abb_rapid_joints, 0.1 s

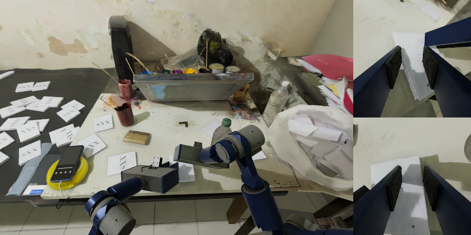R joints -72 105 57 -113 -11 105 36, 484 -55 51, 50 17 -85, -6 -97 -23, 30. L joints -71 -112 153 -124 37 74 -28, 454 14 55, 65 -48 -58, -32 -87 37, 30. Torso joints 415. Base. Camera 115 -3 605, 74 0 -67, 0 -100 0
T_ROB_R: MoveAbsJ [-72.1,105.2,56.9,-113.1,-11.1,105.1,36.2], vmax, fine, tool0;
T_ROB_R: g_MoveTo 30.0;
T_ROB_L: MoveAbsJ [-70.6,-112.2,153.4,-123.7,36.8,74.5,-28.2], vmax, fine, tool0;
T_ROB_L: g_MoveTo 30.2;
Set_torso [414.7];
Set_base [0.0,0.0,0.0];

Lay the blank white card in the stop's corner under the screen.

T_ROB_R: MoveAbsJ [-70.5,106.3,57.9,-109.3,-11.0,102.9,35.8], vmax, fine, tool0;
T_ROB_R: g_MoveTo 28.1;
T_ROB_L: MoveAbsJ [-72.7,-112.2,150.1,-123.3,34.0,74.6,-27.4], vmax, fine, tool0;
T_ROB_L: g_MoveTo 30.1;
